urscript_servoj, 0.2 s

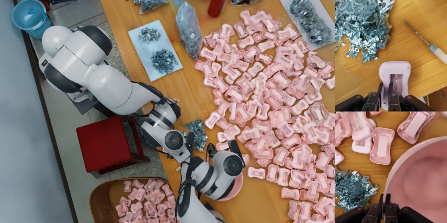R joints 10 -31 51 -171 49 145 36, 204 -230 102, 3 8 -100, -34 -94 -8, 6. L joints -86 21 6 -127 -5 147 -30, 95 -65 48, -1 0 -100, -72 -69 1, 12. Camera 42 -102 1343, 11 14 -98, 77 -63 0
servoj([0.1813, -0.5440, 0.8919, -2.9831, 0.8515, 2.5321, 0.6210]) # right
rq_move(237) # right
servoj([-1.5029, 0.3697, 0.1047, -2.2176, -0.0879, 2.5674, -0.5265]) # left
rq_move(220) # left

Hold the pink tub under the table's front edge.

servoj([0.1749, -0.5614, 0.8970, -2.9833, 0.8588, 2.5149, 0.6156]) # right
rq_move(255) # right
servoj([-1.4326, 0.2027, 0.1208, -2.3975, -0.0186, 2.5833, -0.2513]) # left
rq_move(254) # left
